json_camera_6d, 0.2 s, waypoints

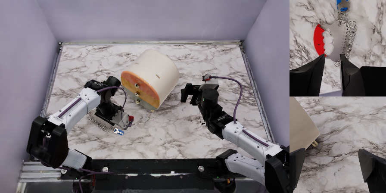R 221 -28 946, -13 -67 73, 98 1 18, 91. L -172 90 946, 13 53 84, -53 75 -39, 28. Camera 965, 0 -49 -87
{"right": {"position": [0.221, -0.028, 0.946], "rotation": [0.131, -0.738, -0.662, 0.983, 0.011, 0.183], "gripper": 0.091}, "left": {"position": [-0.172, 0.090, 0.946], "rotation": [0.840, 0.391, -0.376, -0.527, 0.753, -0.394], "gripper": 0.028}}

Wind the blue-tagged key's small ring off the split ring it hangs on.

{"right": {"position": [0.221, -0.029, 0.946], "rotation": [0.131, -0.738, -0.662, 0.983, 0.011, 0.183], "gripper": 0.091}, "left": {"position": [-0.167, 0.096, 0.938], "rotation": [0.821, 0.390, -0.418, -0.554, 0.724, -0.411], "gripper": 0.027}}
